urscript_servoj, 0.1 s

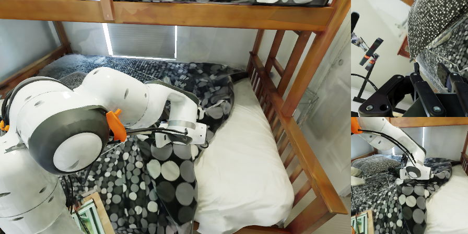R joints 12 8 -3 -129 61 76 98, 317 301 352, -64 76 -14, 43 20 -88, 35. Camera 162 -302 906, 43 63 -65, 82 -57 0
servoj([0.2164, 0.1327, -0.0590, -2.2516, 1.0625, 1.3206, 1.7117])
rq_move(156)

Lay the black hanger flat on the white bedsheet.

servoj([0.2231, 0.1717, -0.0523, -2.0980, 0.9299, 1.3415, 1.5719])
rq_move(154)
